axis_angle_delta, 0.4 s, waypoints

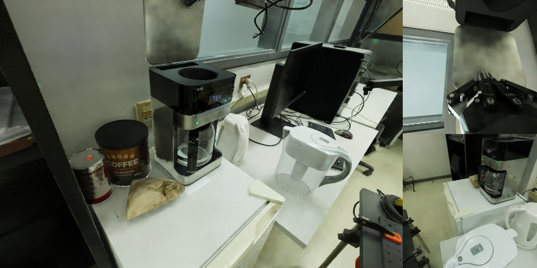R 845 19 653, 83 2 -56, -2 100 1, 0. Camera 436 523 645, 46 -70 -55, -81 -59 8

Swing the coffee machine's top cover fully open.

position: 1.5 0.1 0.1; rotation: -0.84 0.53 0.04 0.6; gripper: 0.0
